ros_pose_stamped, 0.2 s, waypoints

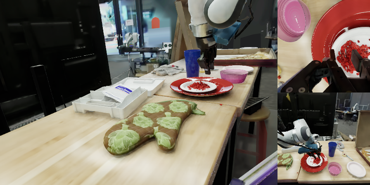R 410 -52 89, 11 -35 -93, -24 90 -37, 35. Camera -78 585 270, 82 -47 -32, -52 -85 -9
pose: {position: {x: 0.4103, y: -0.0517, z: 0.0886}, orientation: {x: -0.131, y: 0.974, z: -0.184, w: 0.029}}
gripper: {position: 0.0345}

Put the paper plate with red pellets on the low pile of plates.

pose: {position: {x: 0.4024, y: -0.0014, z: 0.0912}, orientation: {x: -0.160, y: 0.963, z: -0.213, w: 0.038}}
gripper: {position: 0.0344}
